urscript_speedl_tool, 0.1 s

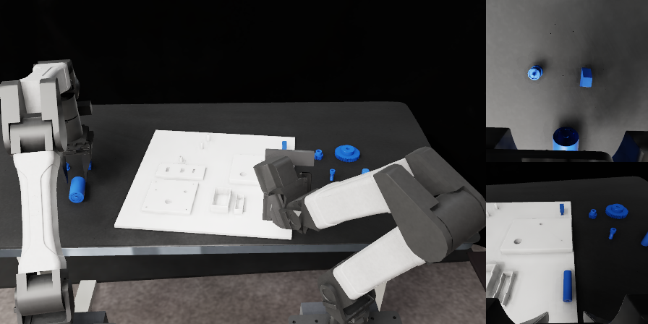R 88 723 813, 8 46 89, 100 0 -9, 41. L -389 735 942, 0 100 0, 98 0 17, 41. Camera 776, 0 59 81, 100 0 0

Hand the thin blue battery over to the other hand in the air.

speedl(in_tool([-0.002, -0.001, 0.079, 0.03, 0.04, 0.05]), a=5) # right
rq_move(117) # right
speedl(in_tool([-0.043, 0.170, -0.068, 0.04, 0.12, -0.79]), a=5) # left
rq_move(113) # left
